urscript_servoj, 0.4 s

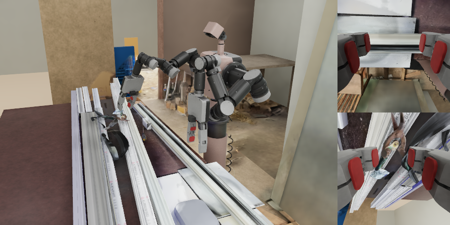R joints -20 116 -133 38 7 -110 110, 547 -337 161, 22 -36 -90, 93 35 9, 66. L joints -148 -73 116 -115 -72 147 -72, 344 423 182, 1 0 -100, 2 -100 0, 106. Camera 946 1678 866, -32 -88 -34, -94 34 0
servoj([-0.3573, 2.0273, -2.3235, 0.6689, 0.1259, -1.9216, 1.9126]) # right
rq_move(96) # right
servoj([-2.5862, -1.2703, 2.0222, -2.0064, -1.2492, 2.5642, -1.2600]) # left
rq_move(0) # left

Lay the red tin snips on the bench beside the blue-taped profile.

servoj([-0.3838, 2.0383, -2.3112, 0.5454, 0.1579, -1.7800, 1.9159]) # right
rq_move(94) # right
